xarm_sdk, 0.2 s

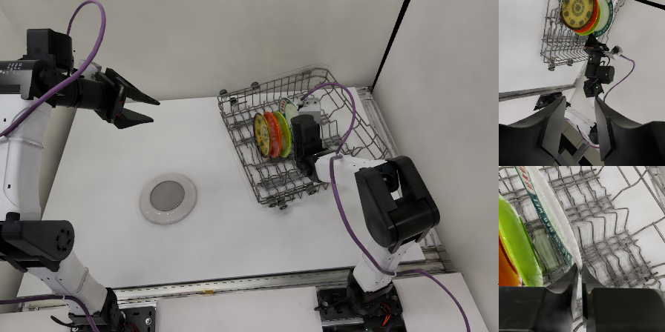R 465 -249 116, 88 -24 -41, -19 -97 16, 4. L 369 155 373, 43 -62 -66, 46 -47 75, 39. Camera -118 -34 846, 56 -3 -83, -8 -100 -2
right.set_servo_cartesian([464.8, -249.1, 115.8, 158.7, -63.7, 8.1])
right.set_gripper_position(40)
left.set_servo_cartesian([369.4, 154.8, 372.7, 131.3, 4.6, 39.0])
left.set_gripper_position(391)

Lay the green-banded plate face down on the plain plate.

right.set_servo_cartesian([471.1, -249.6, 142.5, 154.6, -63.9, 11.3])
right.set_gripper_position(0)
left.set_servo_cartesian([369.4, 154.8, 372.6, 131.4, 4.7, 39.0])
left.set_gripper_position(397)
